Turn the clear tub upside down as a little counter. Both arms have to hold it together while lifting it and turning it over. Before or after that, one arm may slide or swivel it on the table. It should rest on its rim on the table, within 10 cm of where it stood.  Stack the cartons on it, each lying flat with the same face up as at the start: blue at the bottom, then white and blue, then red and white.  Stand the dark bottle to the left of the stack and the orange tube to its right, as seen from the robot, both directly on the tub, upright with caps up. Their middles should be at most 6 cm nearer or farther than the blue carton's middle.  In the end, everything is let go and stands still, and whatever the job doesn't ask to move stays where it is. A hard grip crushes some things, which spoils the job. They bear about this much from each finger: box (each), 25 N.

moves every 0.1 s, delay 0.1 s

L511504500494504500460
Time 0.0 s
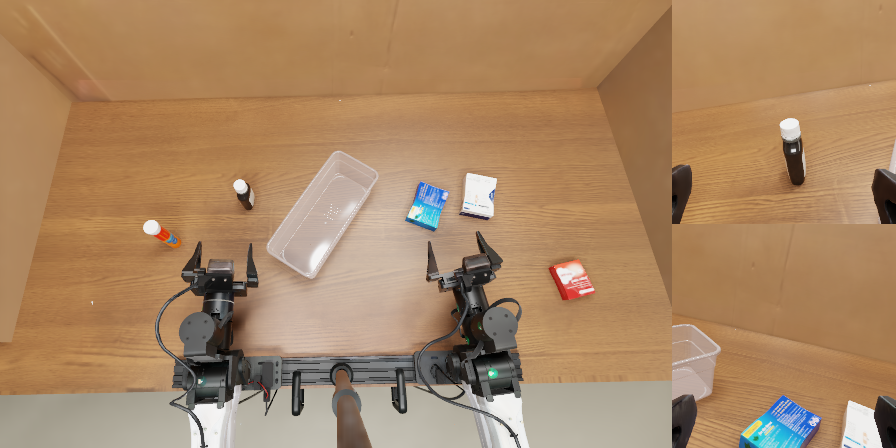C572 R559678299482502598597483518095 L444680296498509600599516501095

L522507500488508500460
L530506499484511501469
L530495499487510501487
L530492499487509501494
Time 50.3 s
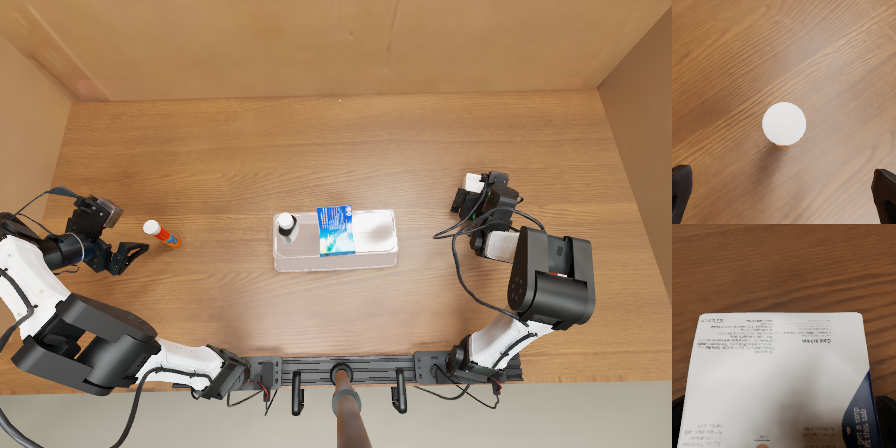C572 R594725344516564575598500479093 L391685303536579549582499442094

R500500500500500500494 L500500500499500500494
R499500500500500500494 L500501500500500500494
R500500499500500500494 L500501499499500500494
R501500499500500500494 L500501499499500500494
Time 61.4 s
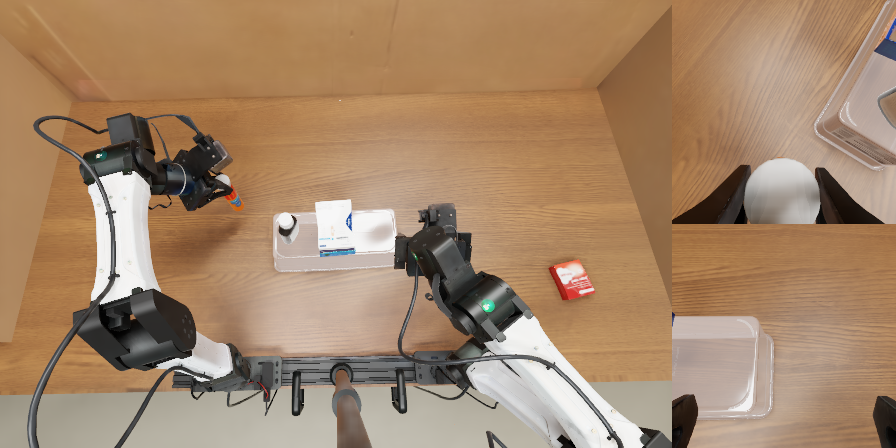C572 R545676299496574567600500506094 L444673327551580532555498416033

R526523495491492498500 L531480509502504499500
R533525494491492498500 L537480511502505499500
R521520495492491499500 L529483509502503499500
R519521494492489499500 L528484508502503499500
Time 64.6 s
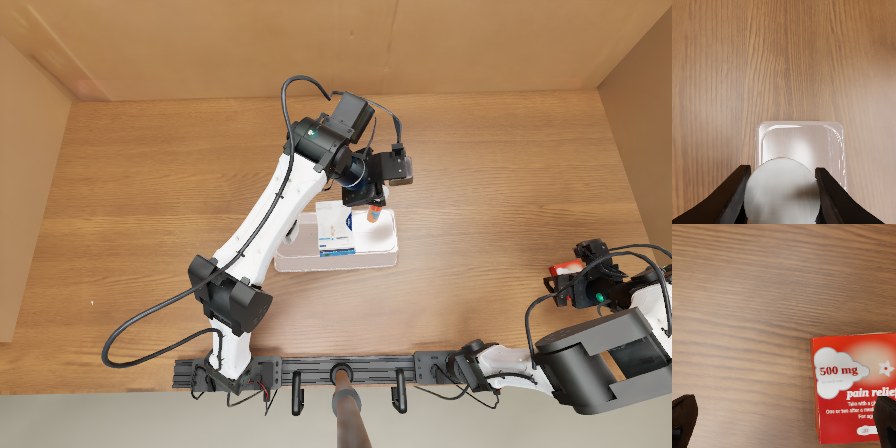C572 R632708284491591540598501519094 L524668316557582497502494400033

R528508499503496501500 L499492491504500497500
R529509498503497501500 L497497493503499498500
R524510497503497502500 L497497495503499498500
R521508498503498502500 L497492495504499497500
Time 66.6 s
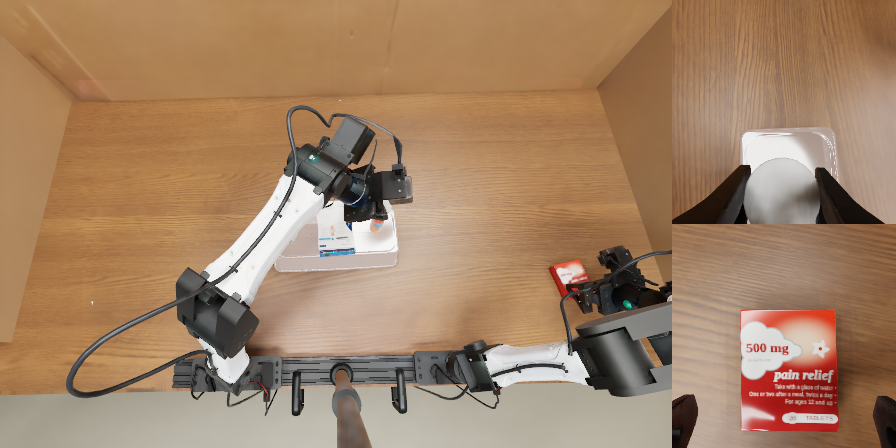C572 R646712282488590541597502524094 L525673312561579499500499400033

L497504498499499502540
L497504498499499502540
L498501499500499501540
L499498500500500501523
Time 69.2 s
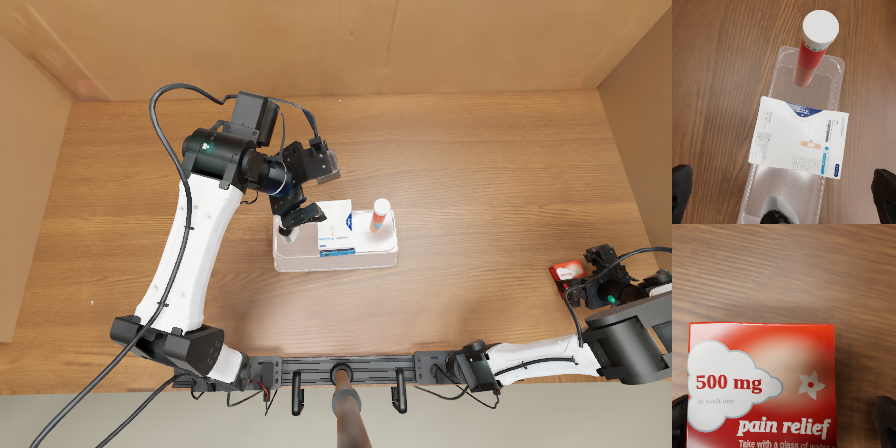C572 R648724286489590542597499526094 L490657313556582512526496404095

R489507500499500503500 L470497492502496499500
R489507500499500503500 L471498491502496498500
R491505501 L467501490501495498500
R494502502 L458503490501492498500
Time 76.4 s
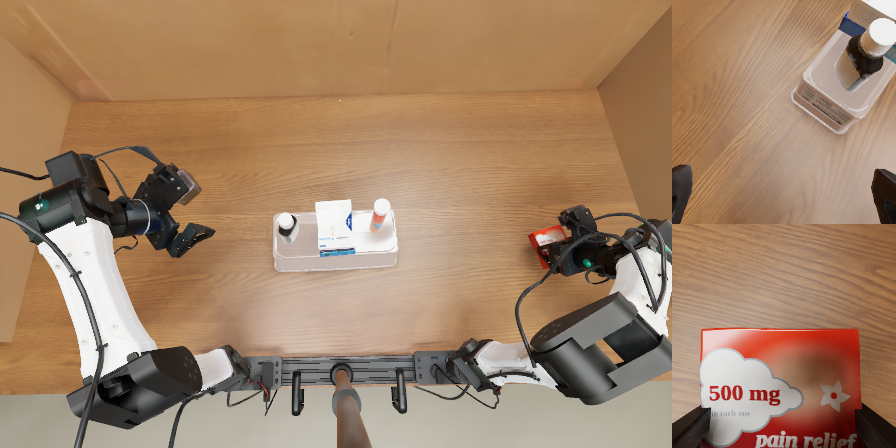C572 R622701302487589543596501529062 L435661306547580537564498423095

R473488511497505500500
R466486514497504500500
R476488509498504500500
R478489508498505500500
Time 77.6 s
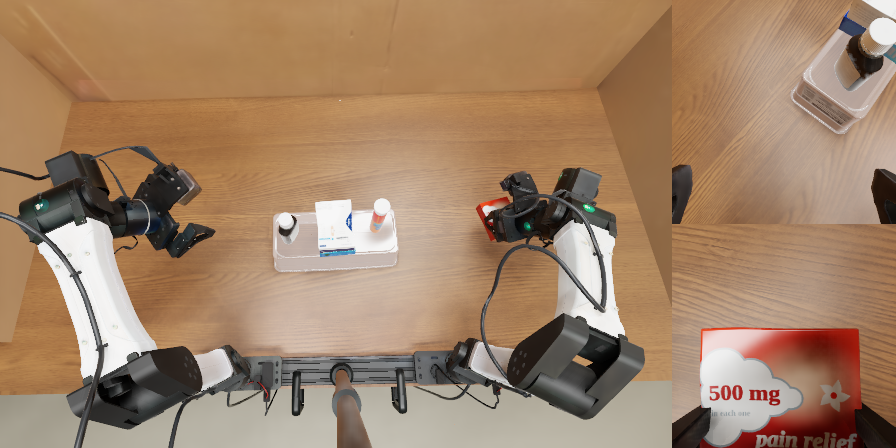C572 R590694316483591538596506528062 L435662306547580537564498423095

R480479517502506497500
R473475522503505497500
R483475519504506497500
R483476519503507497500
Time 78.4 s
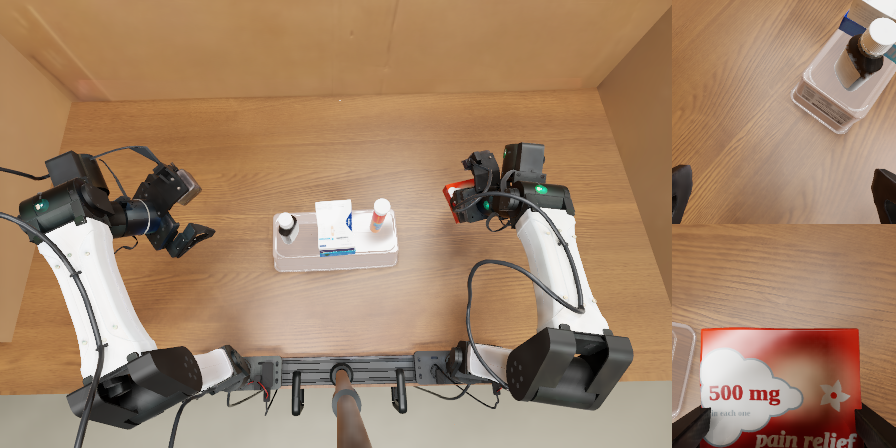C572 R570687324484591539596505527062 L435662306547580537564498423095

R479485519501507497500
R471482522502506497500
R481484519502506498500
R481485518502507498500
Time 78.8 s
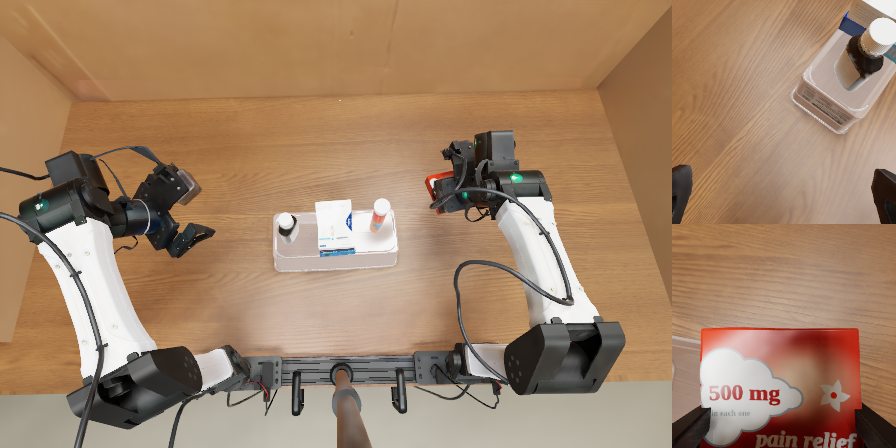C572 R559685328485591538596505526062 L435662306547580537564498423095

R477484519502507497500
R468482521503506497500
R478484518503506498500
R480485517503507498500
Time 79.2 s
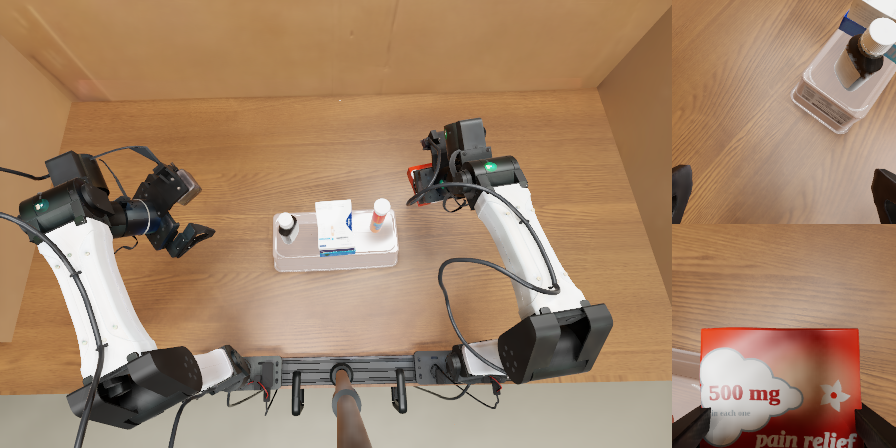C572 R549682332485591538597505525062 L435662306547580537564498423095

R476485517503507497500
R467483519503506497500
R476485516503506498500
R478485515504507498500
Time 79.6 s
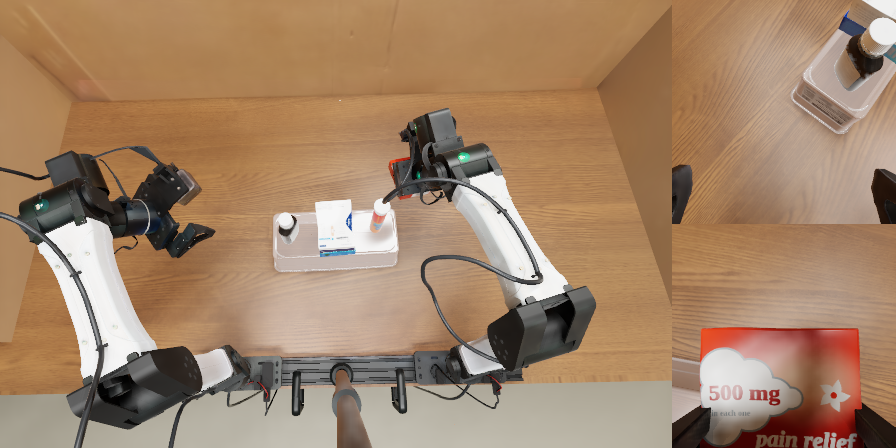C572 R538680334486592538597505523062 L435662306547580537564498423095

R474485513504507498500
R466483514504507498500
R475486512504506498500
R476487511504507498500
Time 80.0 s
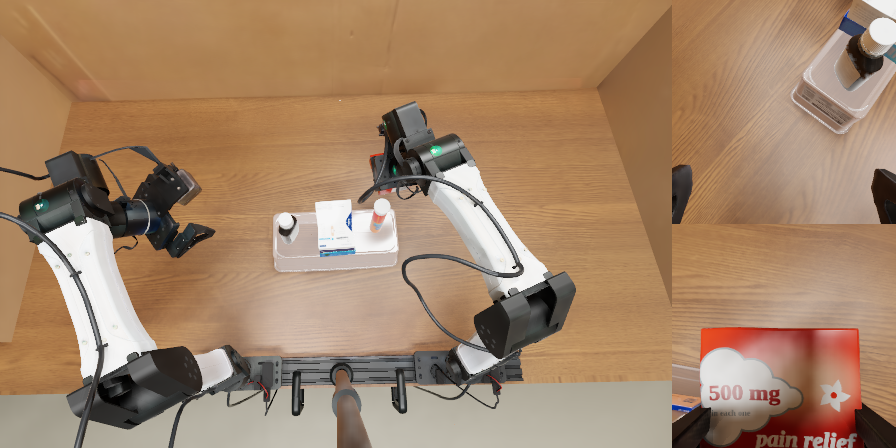C572 R527678336487591538598505521062 L435662306547580537564498423095

R473486508504507498500
R465484507505507498500
R474487506505506498500
R476487503505508498500
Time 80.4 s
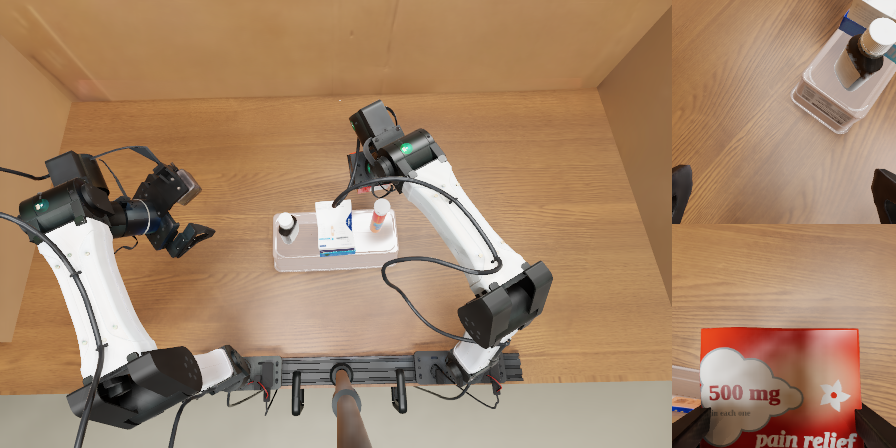C572 R516675335488591539598505520062 L435662306547580537564498423095

R475487498505508498500
R468486496505508498500
R476488498505507498500
R483490492505508498500
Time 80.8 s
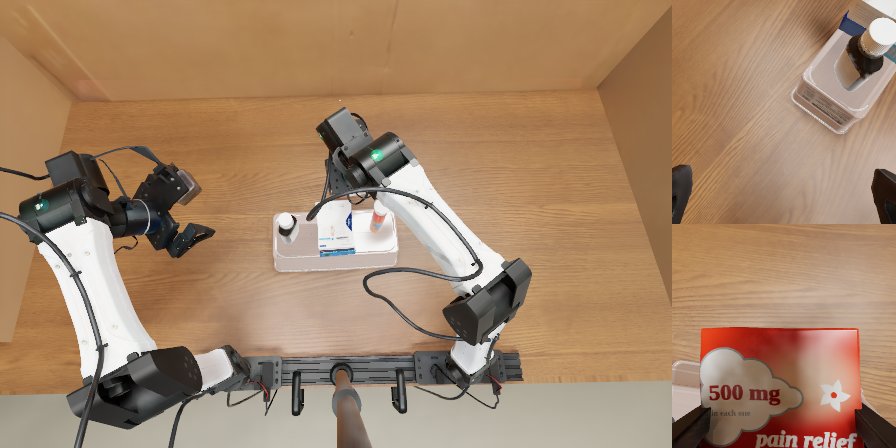C572 R505674331489592539598504518062 L435662306547580537564498423095

R487490483504509498500
R485488476504509498500
R489487483505507498500
R497490481505508499500
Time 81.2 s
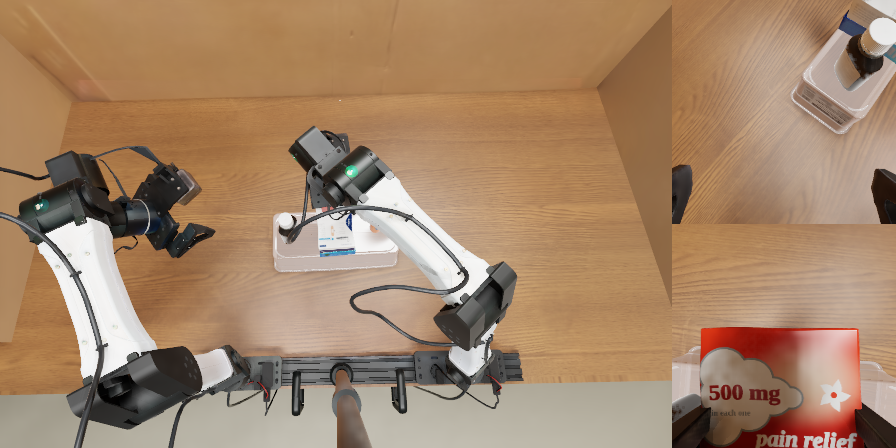C572 R498674323493592537599502514062 L435662306547580537564498423095

R504492477505508498500
R510495471504508498500
R507492477505506499500
R508498489506506500500
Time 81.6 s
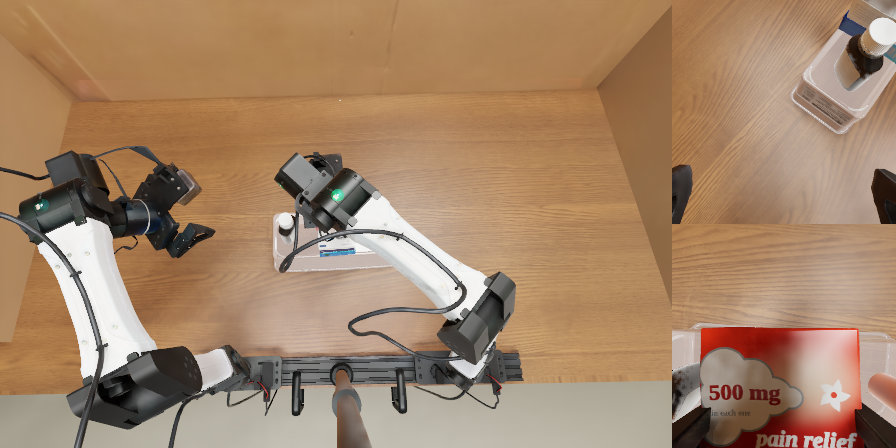C572 R497676313496593536599500511062 L435662306547580537564498423095

R509504499507506499500
R509509501506505498500
R508506501505503498500
R507501502506503499500
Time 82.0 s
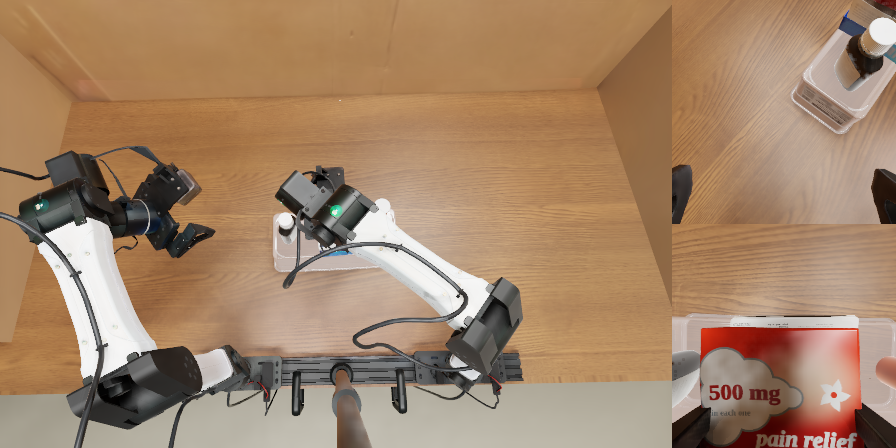C572 R498683310498593536600499508062 L435662306547580537564498423095

R506494503506502500500
R506494503506502499500
R506496504505502499500
R506499504505502499500
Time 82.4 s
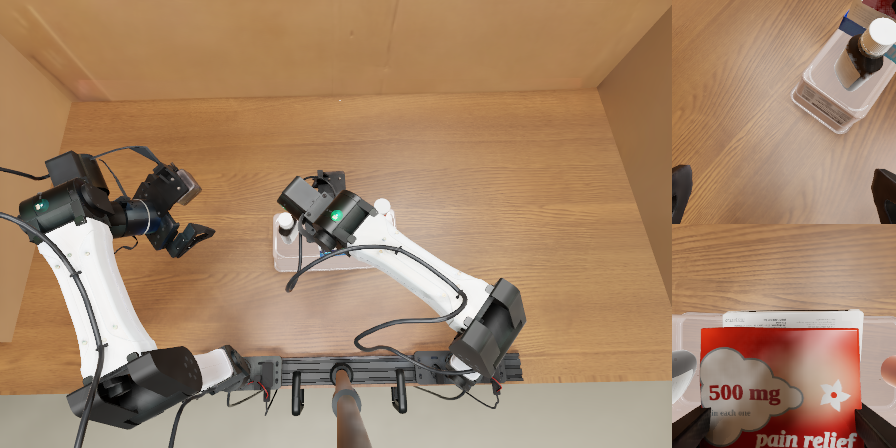C572 R498684310497593537600500508062 L435662306547580537564498423095

R506500503505502499500
R506502503504502498500
R506501503504502497500
R506501503503502497500
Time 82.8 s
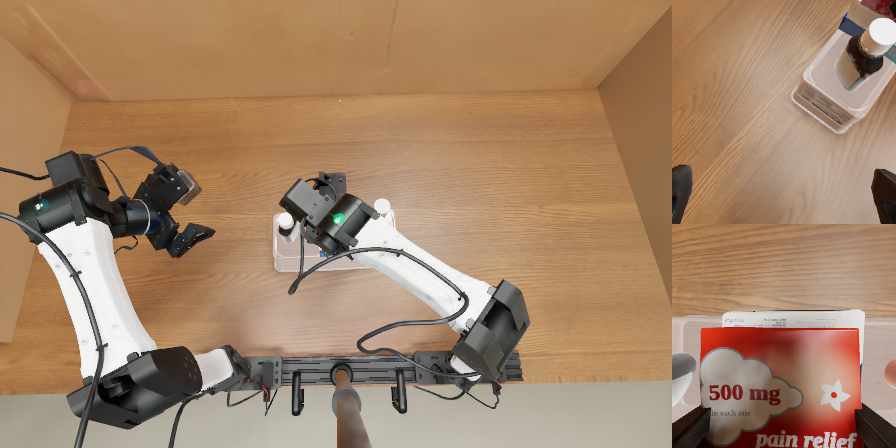C572 R498685310496592539600501508062 L435662306547580537564498423095

R506500503503502497500
R506500503503502497500
R506500503503502497500
R506500503503502497500
R506500503502502498500
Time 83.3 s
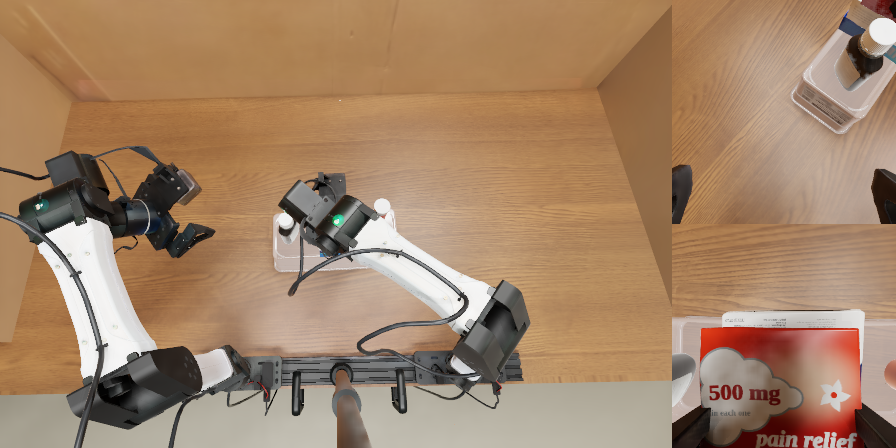C572 R498685310496592540600501507062 L435662306547580537564498423095

R506500503502502498500
R504500502
R503500502
R502500501
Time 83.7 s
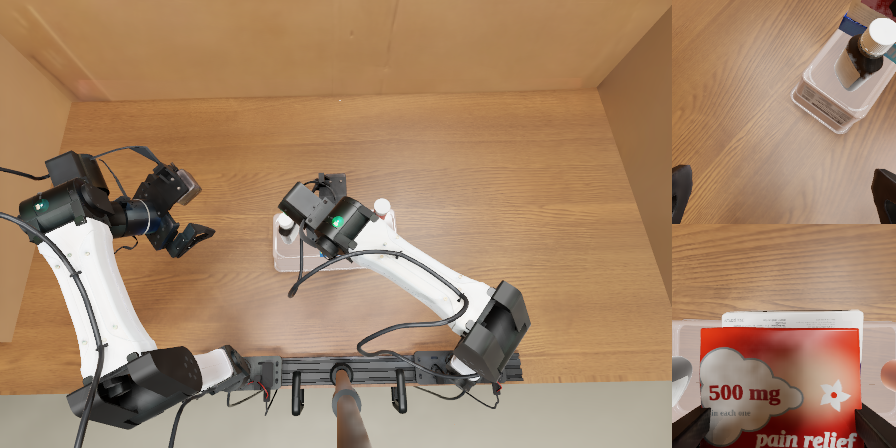C572 R498685310498591541600500506062 L435662306547580537564498423095

hold
hold
hold
R500500500499500500533
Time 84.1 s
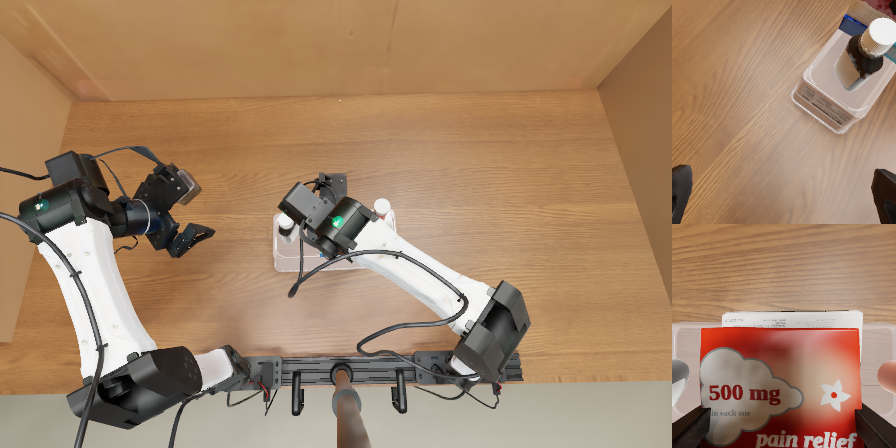C572 R499685310498591542600499506062 L435662306547580537564498423095

R500500500499500500533
R499500500500499501517
R498499501
R498499501
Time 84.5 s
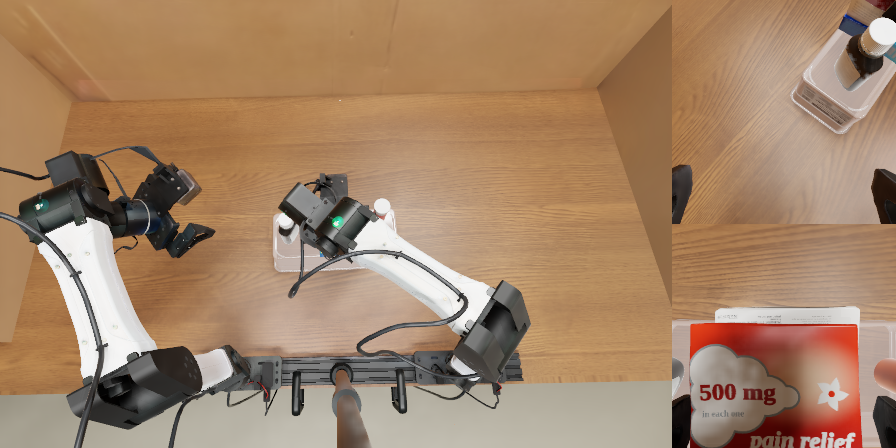C572 R499685310500591541600498506094 L435662306547580537564498423095

R497497502
R496480500501500503500
R494463498502500504500
R494442494503500505500
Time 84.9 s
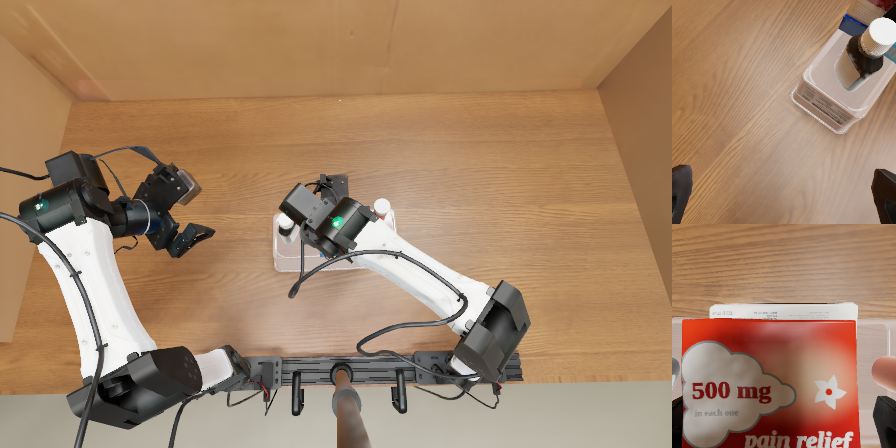C572 R500684309501591540600497506094 L435662306547580537564498423095

R494431491504500506500
R508445489502500505500
R519461490502499504500
R530472489500499502500
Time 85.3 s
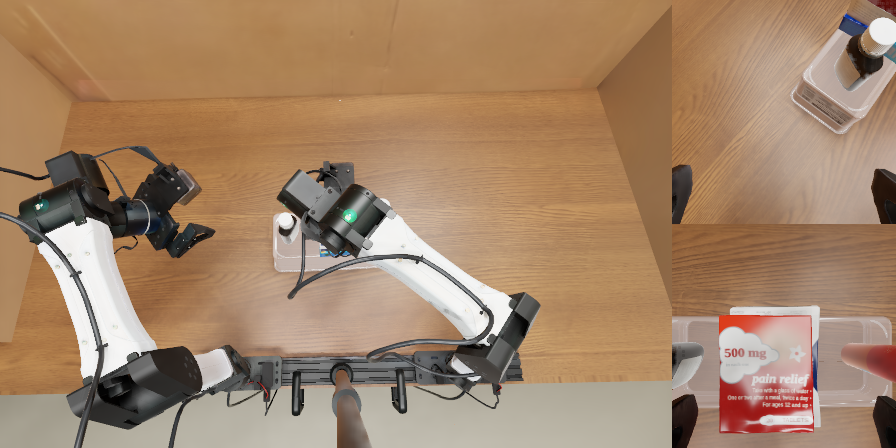C572 R503667306500591541600497506094 L435662306547580537564498423095

R537477493
R542485495
R544492495
R528496496499497501500
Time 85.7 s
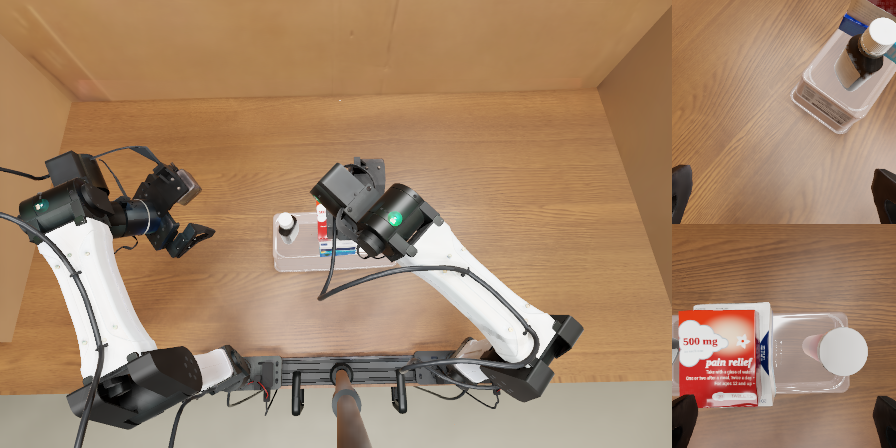C572 R517661305500591541600499503094 L435662306547580537564498423095

R526498497499496501500
R530502499499496501500
R539503500499496501500
R527500499500496501500
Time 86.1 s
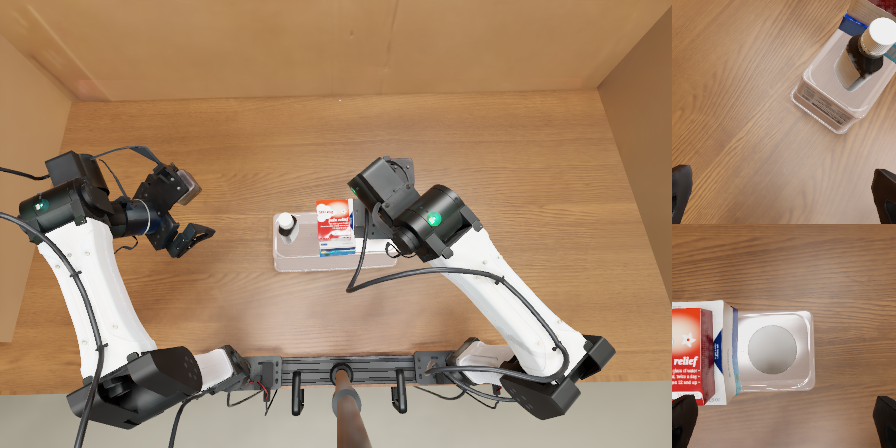C572 R527662306500591541600499503094 L435662306547580537564498423095

R524503499500495501500
R527509501499495501500
R533512502499496501500
R523507500499495501500
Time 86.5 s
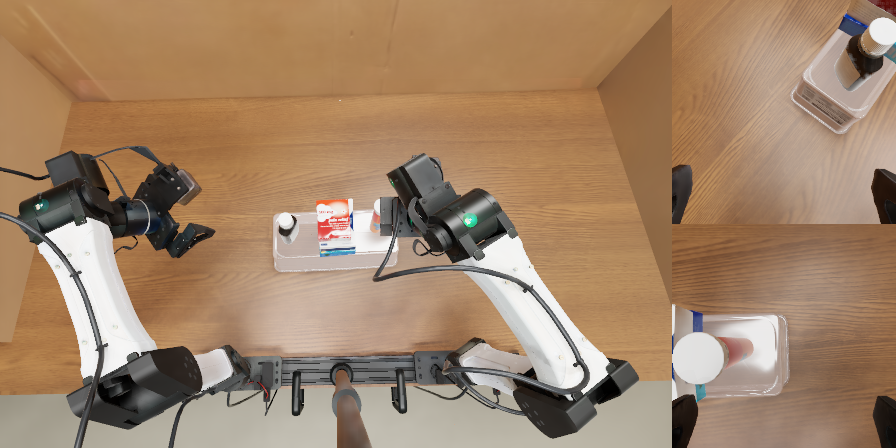C572 R538664307500591541600499502094 L435662306547580537564498423095

R517506500500494501500
R513507501500495501500
R514509501499496501500
R511507500499496501500
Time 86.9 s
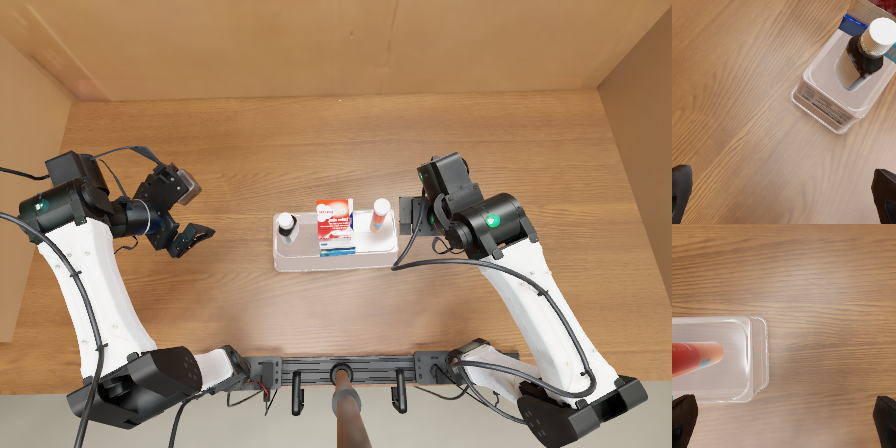C572 R546667309500591541600499503094 L435662306547580537564498423095

R508505500500496502500
R505503500500496502500
R504502499500497502500
R504503500500497502500
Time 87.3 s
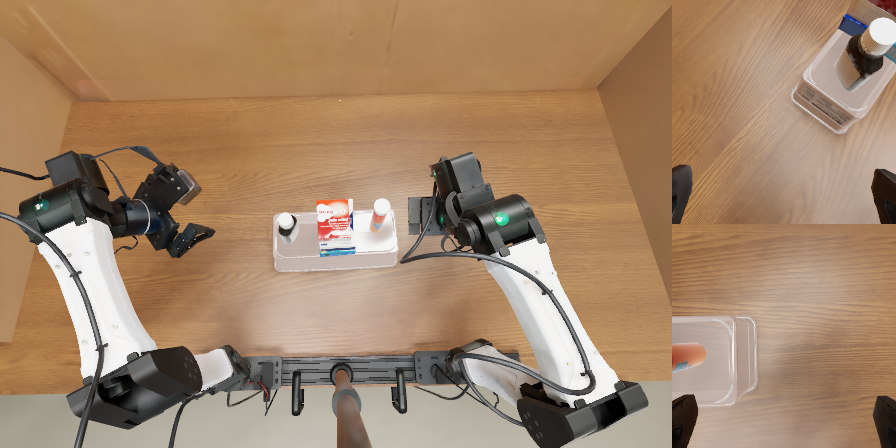C572 R550669310500591540600499504094 L435662306547580537564498423095

R504503500501497502500
R504502500501498502500
R502501498
hold
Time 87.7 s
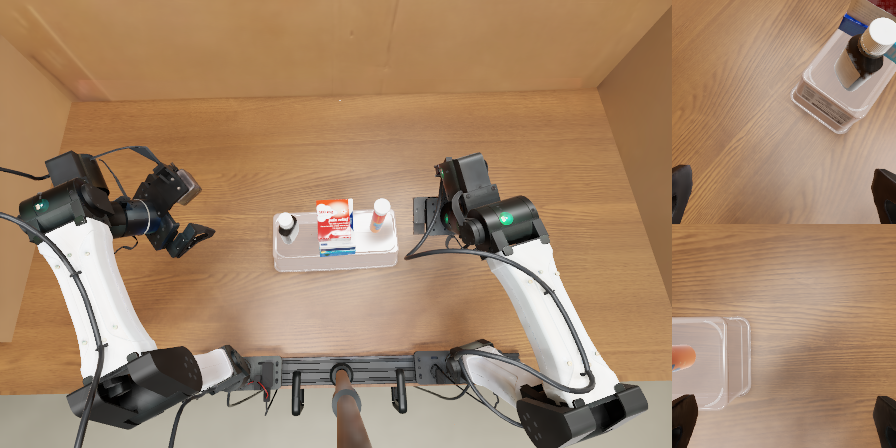C572 R552671310500591541600499504094 L435662306547580537564498423095

R498499498500497502500
R497498499
R497498499
R497498499
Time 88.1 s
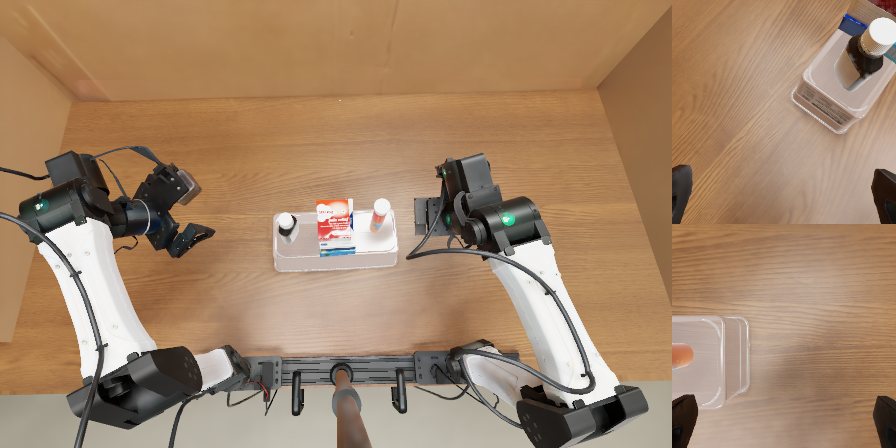C572 R553671310499591541600499505094 L435662306547580537564498423095

R498498499
hold
hold
hold
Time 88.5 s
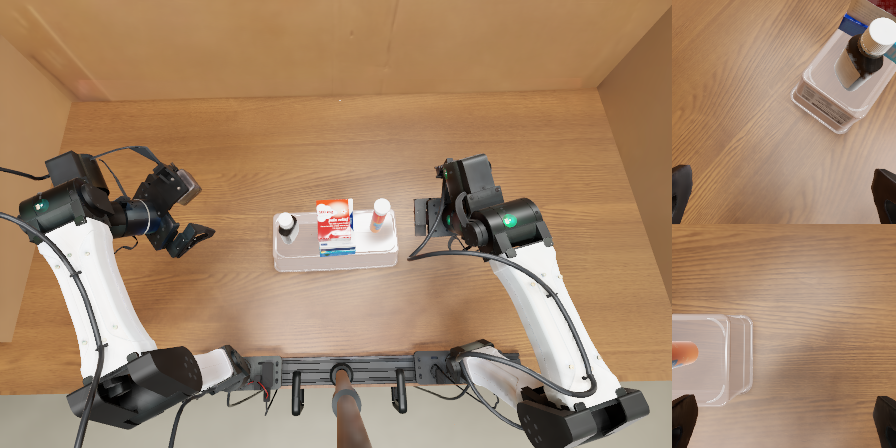C572 R552670310497591541600500507094 L435662306547580537564498423095

hold
hold
hold
hold
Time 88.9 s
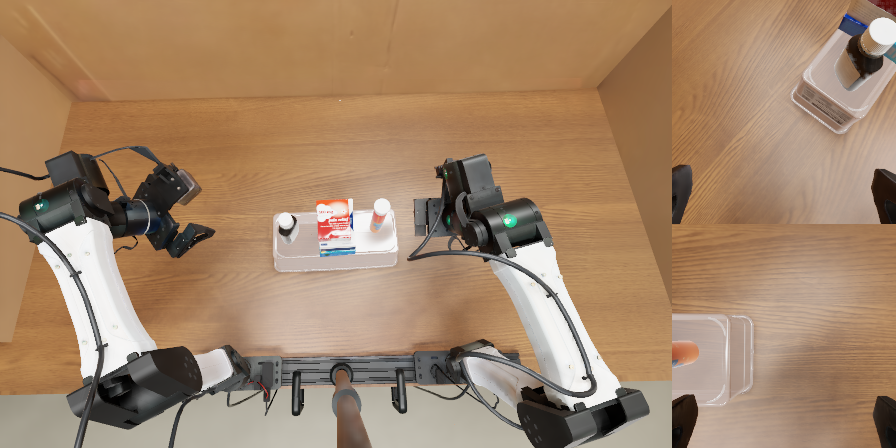C572 R552670310497591541600500507094 L435662306547580537564498423095

hold
hold
hold
hold
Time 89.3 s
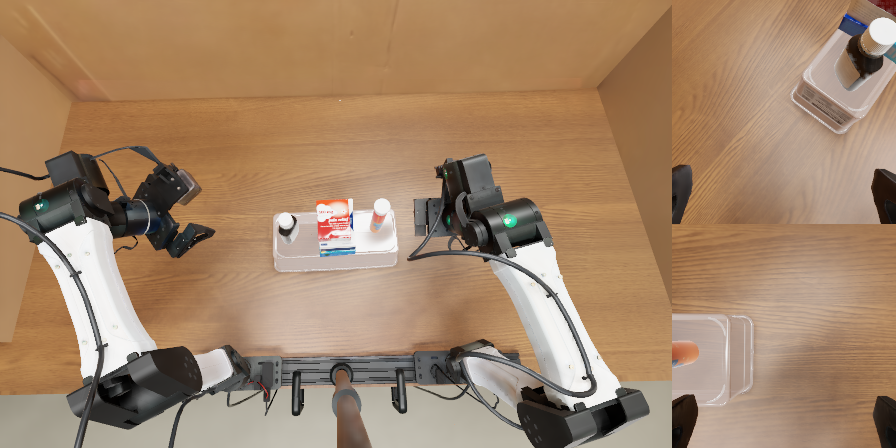C572 R552670310497591541600500507094 L435662306547580537564498423095

hold
hold
hold
hold
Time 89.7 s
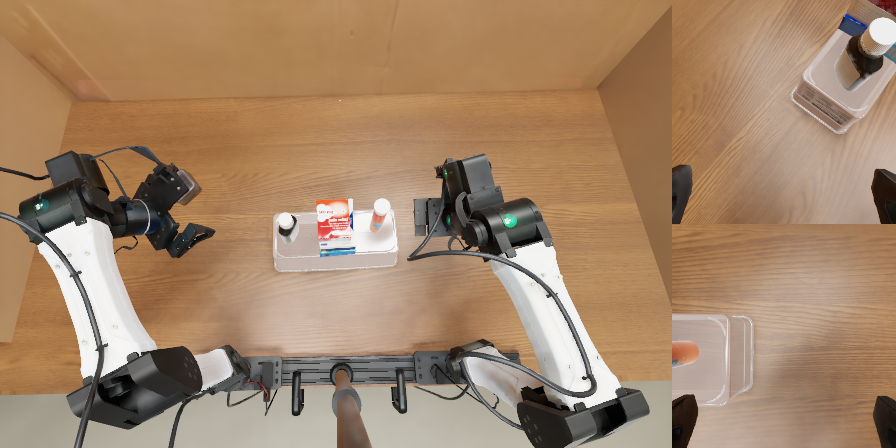C572 R552670310497591541600500507094 L435662306547580537564498423095

done
